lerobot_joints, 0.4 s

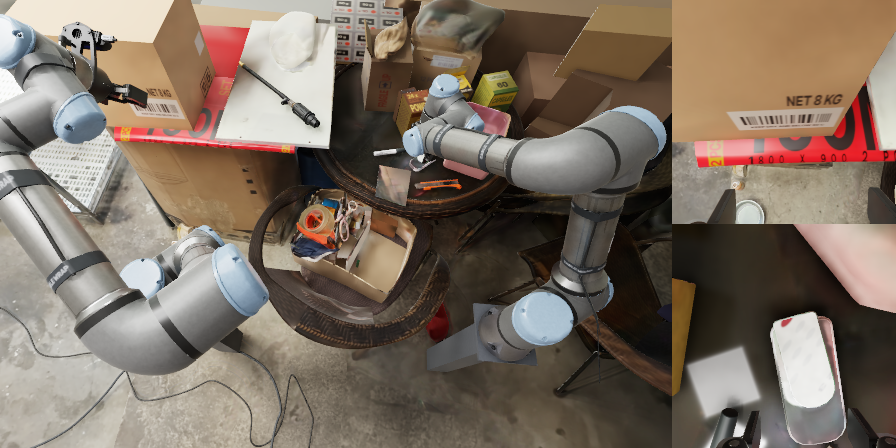R joints -56 -120 -98 -53 90 92, 591 -244 47, 0 0 -100, -85 -53 0, 63. L joints -44 -52 -110 -86 70 43, 368 534 438, 48 1 -88, -1 -100 -2, 88. Camera -222 11 1081, 44 2 -90, 8 -100 2
{"right_j1.pos": -56.2, "right_j2.pos": -119.7, "right_j3.pos": -97.5, "right_j4.pos": -52.7, "right_j5.pos": 90.2, "right_j6.pos": 91.6, "right_grip.pos": 72, "left_j1.pos": -44.2, "left_j2.pos": -52.2, "left_j3.pos": -110.4, "left_j4.pos": -86.4, "left_j5.pos": 70.3, "left_j6.pos": 42.6, "left_grip.pos": 100}

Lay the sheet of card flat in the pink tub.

{"right_j1.pos": -50.6, "right_j2.pos": -120.9, "right_j3.pos": -95.3, "right_j4.pos": -53.2, "right_j5.pos": 89.6, "right_j6.pos": 128.8, "right_grip.pos": 0, "left_j1.pos": -44.2, "left_j2.pos": -52.2, "left_j3.pos": -110.4, "left_j4.pos": -86.4, "left_j5.pos": 70.3, "left_j6.pos": 42.6, "left_grip.pos": 100}
